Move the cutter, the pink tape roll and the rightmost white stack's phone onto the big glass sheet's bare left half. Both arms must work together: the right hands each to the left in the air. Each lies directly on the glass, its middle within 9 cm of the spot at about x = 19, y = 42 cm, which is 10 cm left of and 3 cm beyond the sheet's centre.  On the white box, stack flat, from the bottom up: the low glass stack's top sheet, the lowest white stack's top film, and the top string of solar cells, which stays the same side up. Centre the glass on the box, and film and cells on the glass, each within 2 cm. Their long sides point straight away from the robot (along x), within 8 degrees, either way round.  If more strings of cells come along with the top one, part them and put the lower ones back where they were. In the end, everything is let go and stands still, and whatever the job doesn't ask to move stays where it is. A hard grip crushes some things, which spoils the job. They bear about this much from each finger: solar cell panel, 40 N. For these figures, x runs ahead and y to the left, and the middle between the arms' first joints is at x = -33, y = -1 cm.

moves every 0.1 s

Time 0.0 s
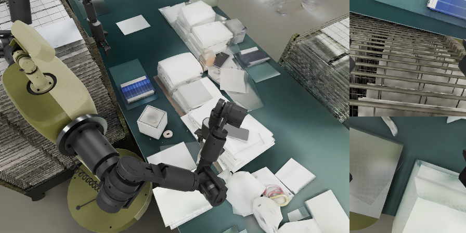C558 R543749360501600500570499428077e530712314 L399738510501600497566497425078e367599478

L500499500e500500500
R498502500 L503493504500500500500e500499498
R498502500 L503489506499501501500e502499497
L503485507499501502500e503499496
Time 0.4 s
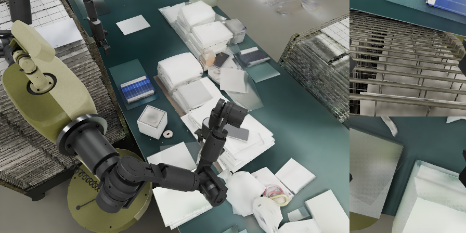C558 R543749360501600500570499428077e530712314 L399736510499600494565497424078e368599478

L504480506499501502500e504499494
L505475505498502503500e505499493
L504472504497502504500e506500493
L504467503497502504500e507499492
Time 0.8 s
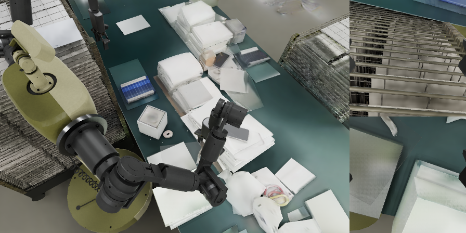C558 R543749360501600500570499428077e530712314 L400726511492599490563497423078e371599475

L504462500497502504500e507499491
L504458497496502505500e507500491
L504455494496502505500e508501491
L504453491496503505500e508500490
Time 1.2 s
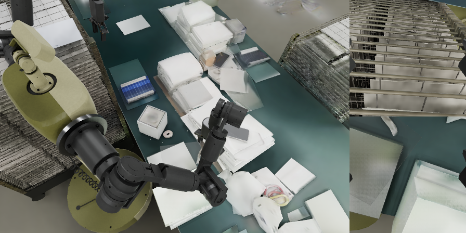C558 R543749360501600499570499428077e530712314 L401709509483597484561497421078e374599472

L503451487496503506500e508501490
L502449484496502506500e508500489
L501450481496502505500e507500489
L500452478497503505500e506500489
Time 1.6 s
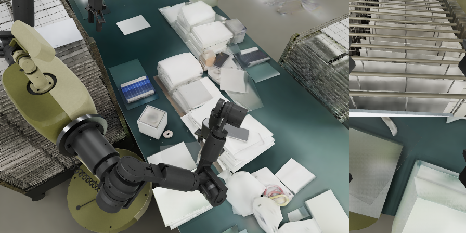C558 R543749360501600499570499428077e530712314 L401688501474594478559497419078e378600468

L499454477497503505500e506500489
L498456476497502505500e506501491
L498460476497502504500e505501492
L498464477498502504500e505501492
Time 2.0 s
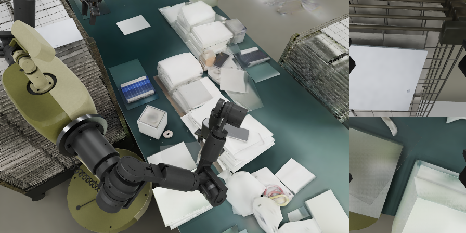C558 R543749360501600499570499428077e530712314 L400673492466591474557498418078e381601465

L498469480498501503500e504501493
L498476484498501502500e503500495
L499482488e501500496
L500489494500501501500e500499497
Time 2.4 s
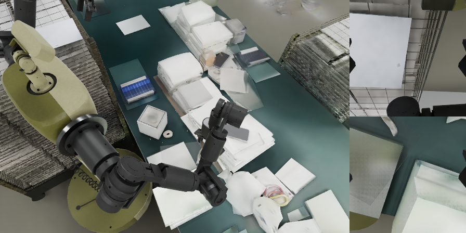C558 R543749360501600499570499428077e530712314 L399662484462588472556498417078e382601463

L500495498e500500499
hold
L501498501
L501498501
L501498501
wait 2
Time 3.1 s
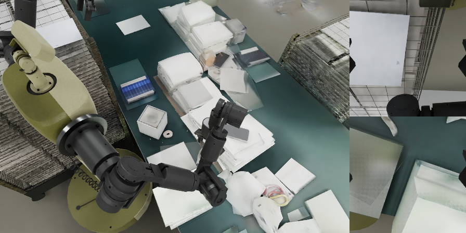C558 R543749360501600499570499428077e530712314 L399661484461588472555498417078e383602463

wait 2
L501501500500501499500e498498499
L503503498498503497500e498498499
L506507496495506495500e499499500
L510510494492509493500e500501501
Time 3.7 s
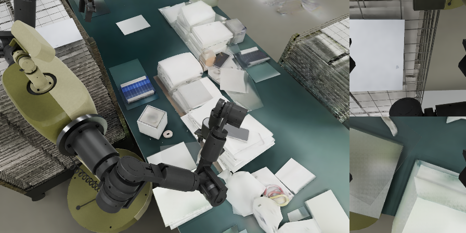C558 R543749360501600499570499428077e530712314 L401663483464588470549491413078e382601463

L514513492490512490500e500501503
L517515489488514488500e499500502
L521516486487515486500e500501503
L524517483486516483500e499501503
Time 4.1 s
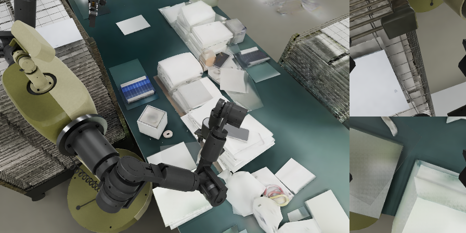C558 R543749360501600499570499428077e530712314 L409670478474588461525467409078e382601463

L526516482485517481500e499500503
L529515480485517479500e499501504
L532514478486516477500e499500504
L533511478487515476500e498500503
